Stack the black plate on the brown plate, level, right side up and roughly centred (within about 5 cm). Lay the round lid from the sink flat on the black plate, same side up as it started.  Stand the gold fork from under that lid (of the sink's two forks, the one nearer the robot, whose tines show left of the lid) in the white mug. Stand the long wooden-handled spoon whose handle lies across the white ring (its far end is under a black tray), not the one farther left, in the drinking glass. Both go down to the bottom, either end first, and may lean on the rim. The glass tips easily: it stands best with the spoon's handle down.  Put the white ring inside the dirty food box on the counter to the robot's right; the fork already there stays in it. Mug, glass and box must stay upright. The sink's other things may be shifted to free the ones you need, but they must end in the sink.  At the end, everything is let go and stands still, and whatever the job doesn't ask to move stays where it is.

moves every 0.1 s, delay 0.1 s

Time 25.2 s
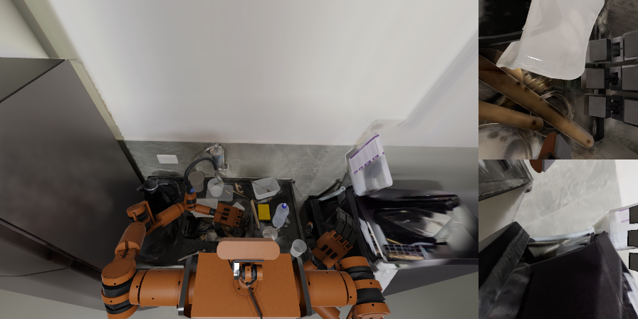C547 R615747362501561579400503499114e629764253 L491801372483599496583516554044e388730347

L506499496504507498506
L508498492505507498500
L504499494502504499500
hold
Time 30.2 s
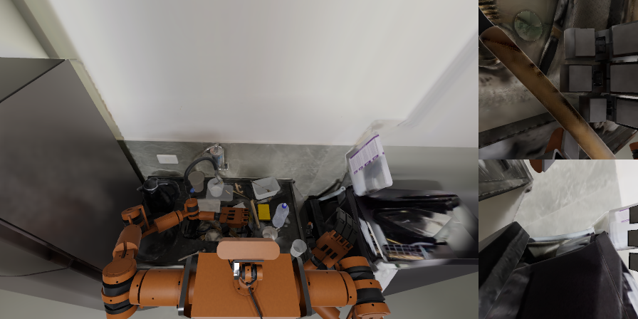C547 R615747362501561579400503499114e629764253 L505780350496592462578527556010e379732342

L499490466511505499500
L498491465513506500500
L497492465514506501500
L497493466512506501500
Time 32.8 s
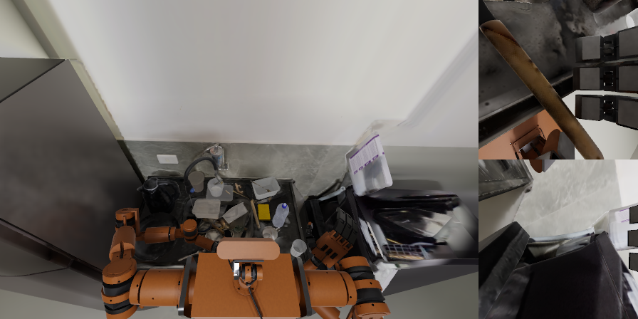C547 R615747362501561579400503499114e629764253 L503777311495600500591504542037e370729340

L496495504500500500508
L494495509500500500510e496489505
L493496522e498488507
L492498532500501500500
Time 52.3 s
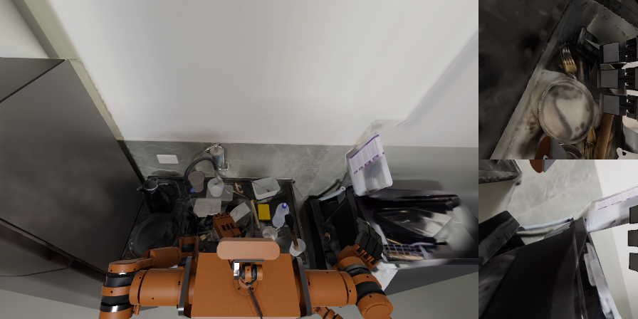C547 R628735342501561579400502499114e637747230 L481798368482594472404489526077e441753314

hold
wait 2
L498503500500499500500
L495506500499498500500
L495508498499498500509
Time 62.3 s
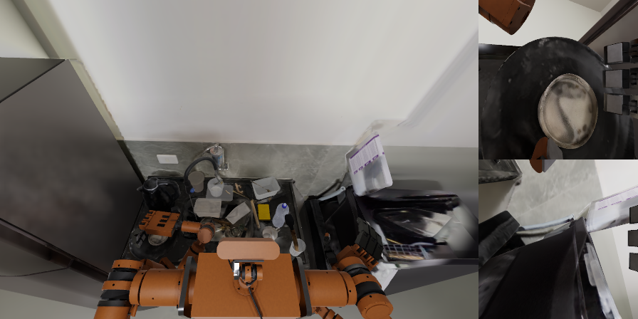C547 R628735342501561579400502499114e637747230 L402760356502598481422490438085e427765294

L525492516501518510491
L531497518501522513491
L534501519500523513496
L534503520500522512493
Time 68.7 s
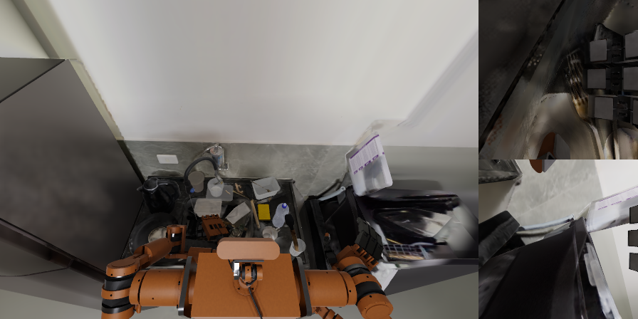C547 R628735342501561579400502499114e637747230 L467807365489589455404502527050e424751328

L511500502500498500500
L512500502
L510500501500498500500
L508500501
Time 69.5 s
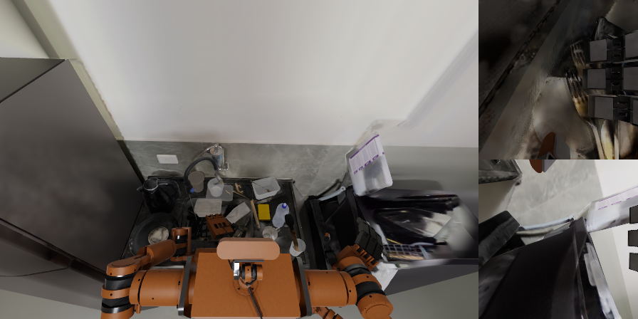C547 R628735342501561579400502499114e637747230 L473806366490589455403501524050e431751325

hold
hold
L502500501
L505501502
L508501504
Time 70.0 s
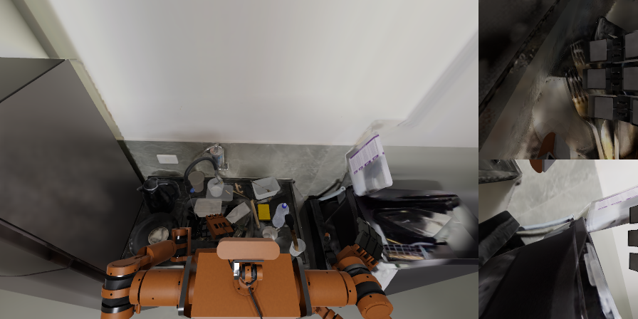C547 R628735342501561579400502499114e637747230 L473807367490589455403501524050e432751324

L510500504
L511500504
L511500505
L510500505e510501492
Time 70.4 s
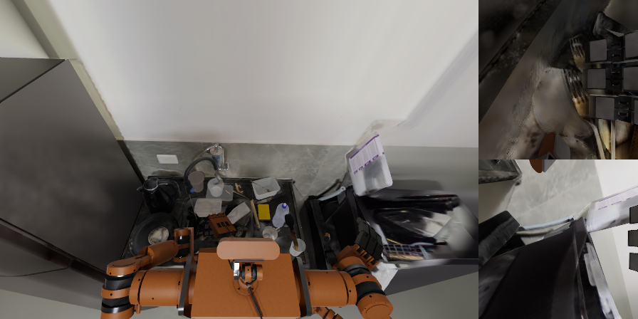C547 R628735342501561579400502499114e637747230 L478807368490589455403501524050e436750323

L510500504e510501491
L507497502
L505493501
L500487502499501499491
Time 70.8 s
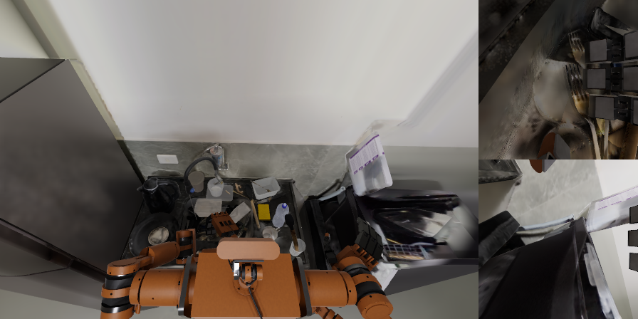C547 R628735342501561579400502499114e637747230 L481806369490589455403501524050e438749322

L497483503499502498491
L495483504499502498496
L495485504499503498494
L496492502
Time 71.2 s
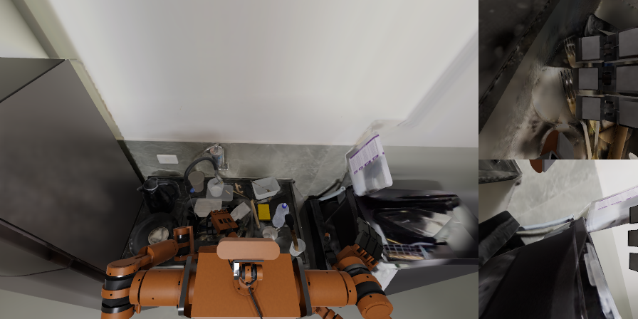C547 R628735342501561579400502499114e637747230 L480799370491588453404505528035e435749325

L498498501
hold
hold
hold
L507500500504503499529
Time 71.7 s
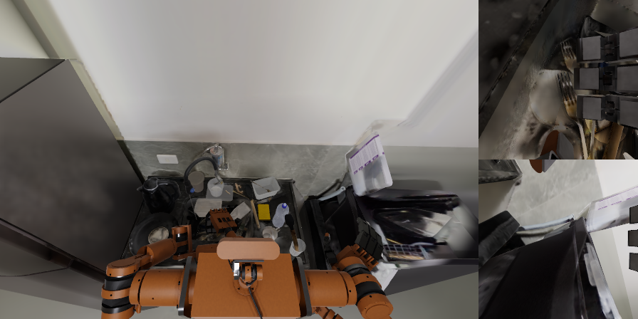C547 R628735342501561579400502499114e637747230 L480798371491588453404505528034e433749326

L514500500508506497529
L520501500511509496508
L523502500514511496500
L518506500511509497500
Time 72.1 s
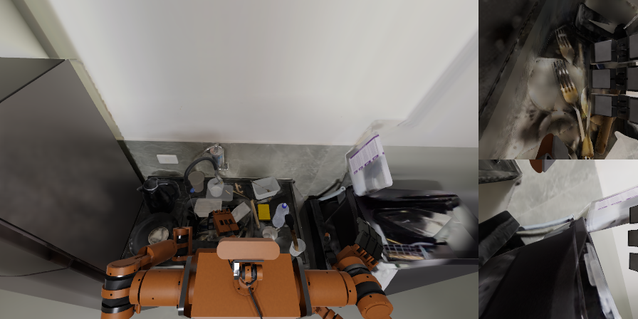C547 R628735342501561579400502499114e637747230 L487799371492595469408505540063e433751324

L512510500506505498500
L506511501502502500500e501508486
L503511500e500509486
L503511499
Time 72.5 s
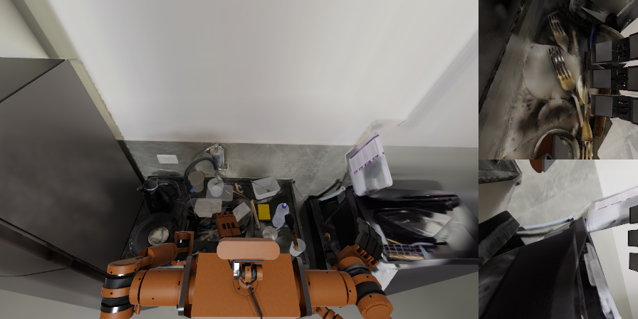C547 R628735342501561579400502499114e637747230 L488802372490596475410502543062e433753320

L503509499
L499506500500499498500
L496504501500497498500
L492503501500496499500e499505492
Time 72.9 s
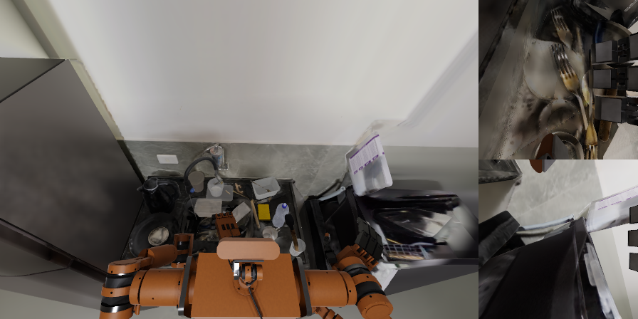C547 R628735342501561579400502499114e637747230 L488805372492596475409503541062e433754318

L489502500500495500500e499505491
L500500500500500500500
L500500500500500500500
hold
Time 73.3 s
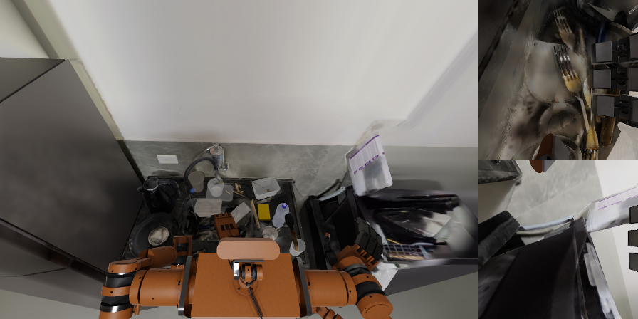C547 R628735342501561579400502499114e637747230 L488805372493597475409504541062e432755316

L497501501
L499500500
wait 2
L500499501498500501489
L500499502496499503489
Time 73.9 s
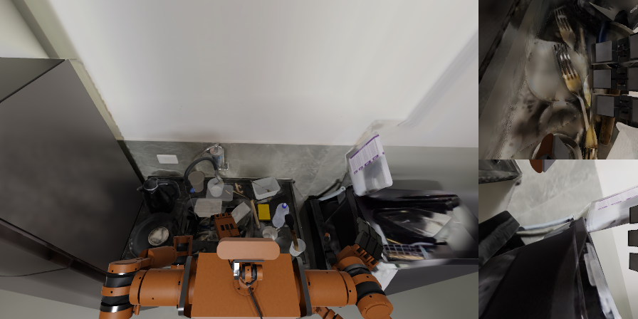C547 R628735342501561579400502499114e637747230 L487805372493596474408504540055e433755316

L500499502496499503500
L500498502496499503500
L499499502495499503500
L500498502495499503500
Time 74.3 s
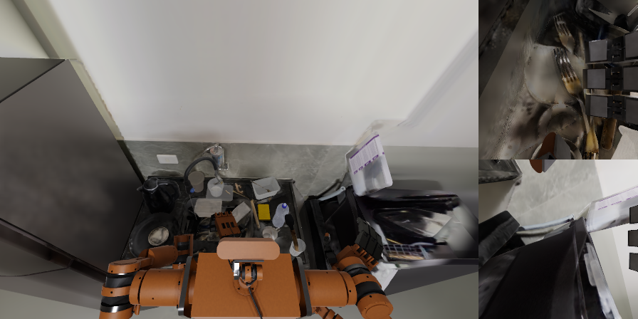C547 R628735342501561579400502499114e637747230 L486805372489594468407502538050e435754317

L500498502495499503500e508499497
L500499502497499502500e506500495
L500501501498499502500
L500501501497499502500
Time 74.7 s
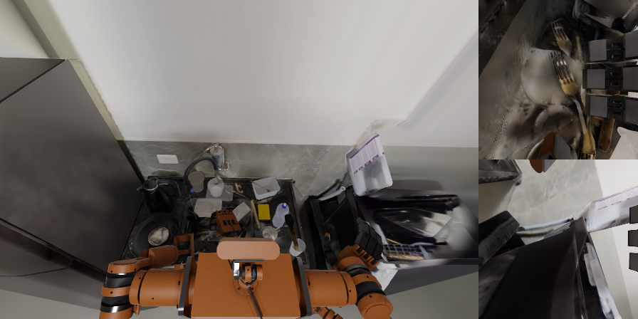C547 R628735342501561579400502499114e637747230 L486804374486592463407500536050e437753317

L500501501497499502500
hold
L500501501
L499502500
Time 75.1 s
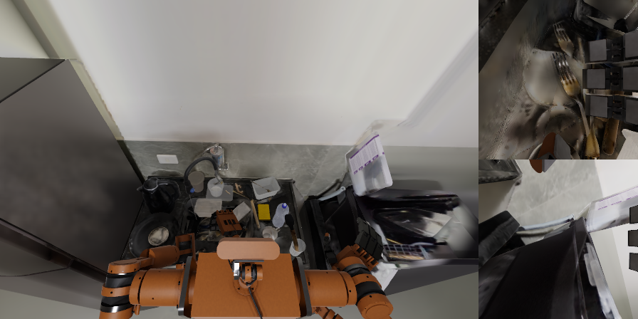C547 R628735342501561579400502499114e637747230 L486805373484591461406499535050e438753317

hold
L500502500
L499502500e500503494
L498501500e499504494
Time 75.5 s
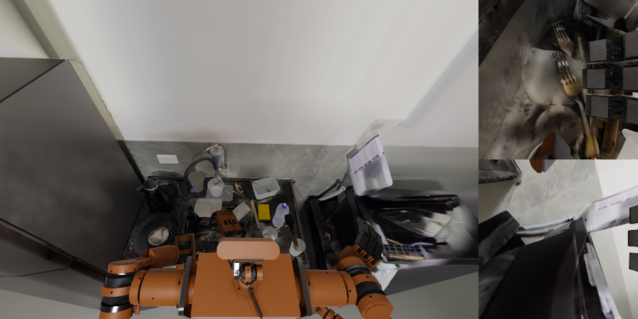C547 R628735342501561579400502499114e637747230 L486805374485591461406499535050e438753316

L498501499
L498500500
L498500499500499500500
L497500499
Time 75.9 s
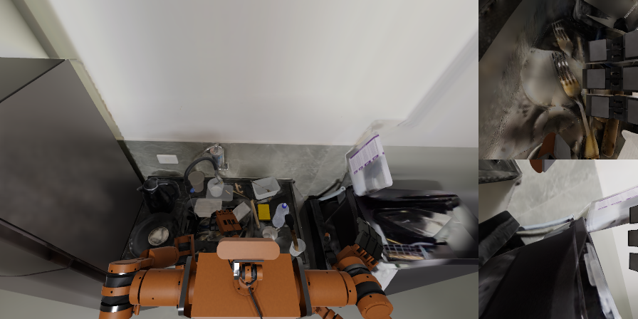C547 R628735342501561579400502499114e637747230 L486806374485591461406499535050e438754315

L497500500
L498500500
L498500499499499500500
L497500499
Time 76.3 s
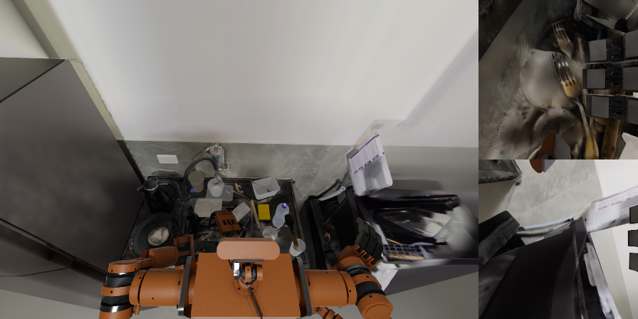C547 R628735342501561579400502499114e637747230 L485806374485591461406500535050e437754315

L497500500
L497500500
L498500499500499501500
L498500499
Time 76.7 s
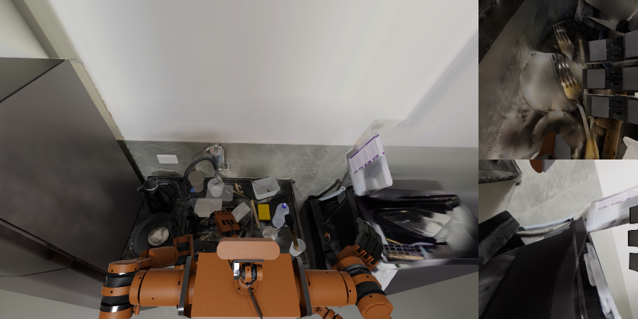C547 R628735342501561579400502499114e637747230 L483806374486591461406499533050e436754315

L497500500
L498500500
L498500499499499500500e499503495
L497499499e500503495
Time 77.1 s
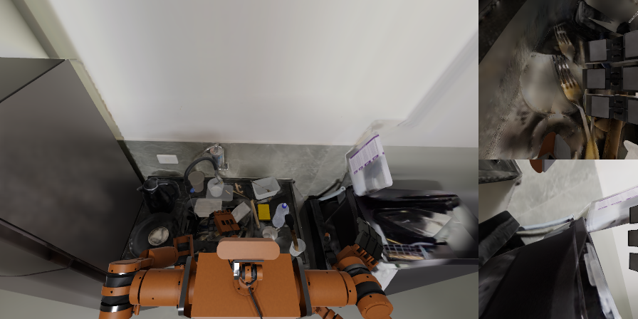C547 R628735342501561579400502499114e637747230 L483806373486591461405499533050e436754315

L497500499
L497500500
L497500500500499500500
L498500500
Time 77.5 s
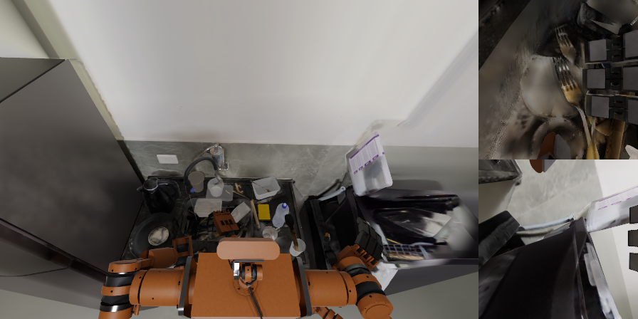C547 R628735342501561579400502499114e637747230 L482806373486591460405500532050e436755314

L498500499
L498500500
L497500500
L498500499500499500500
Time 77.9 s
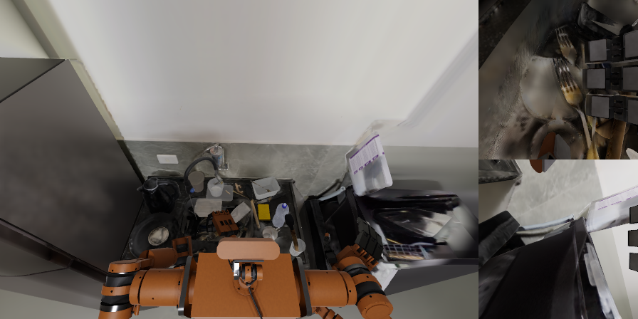C547 R628735342501561579400502499114e637747230 L481806373487591460405500531050e435755314

L498500499
L498499500
L497500500
L497500500499499500500
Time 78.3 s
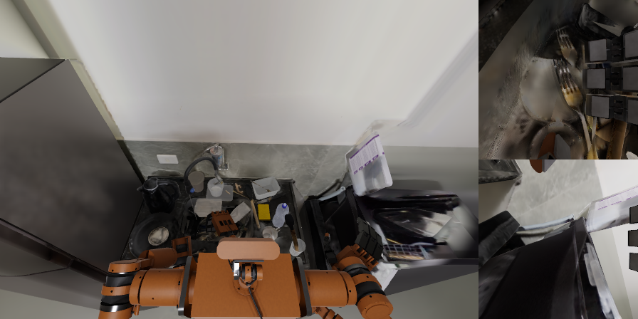C547 R628735342501561579400502499114e637747230 L480806373487591461405500530050e435756314

L497500500
L498499499
L498499499
L498500500500499501500
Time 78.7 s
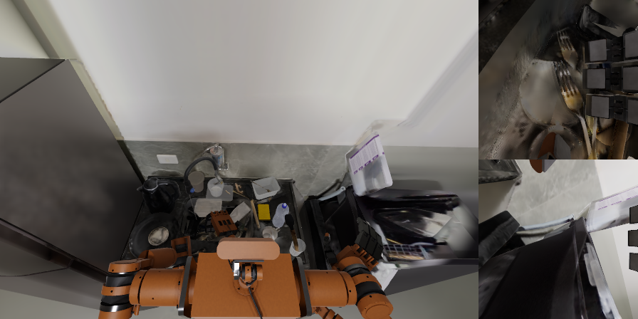C547 R628735342501561579400502499114e637747230 L479806373488591460404500530050e434756314

L497500500
L497500499
L498500500
L498500500500499500500
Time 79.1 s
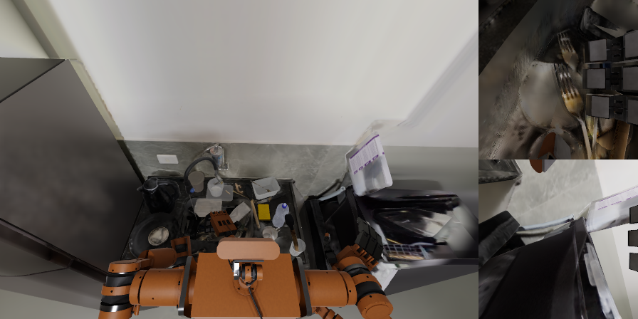C547 R628735342501561579400502499114e637747230 L478806372488591460404500529050e434756314

L498500499
L498499500
L498500500
L497500499499499500500
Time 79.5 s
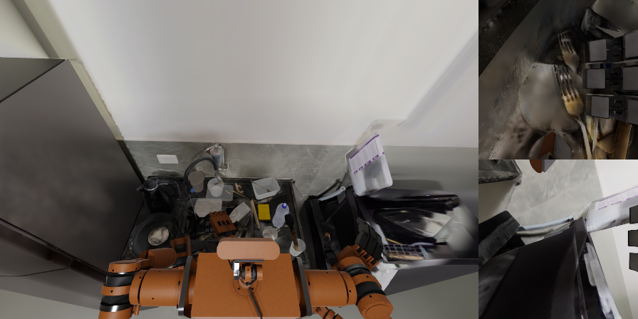C547 R628735342501561579400502499114e637747230 L477806372488591460404500528050e433756314

L497500499
L498500500
L498499500
L498499499500499500500
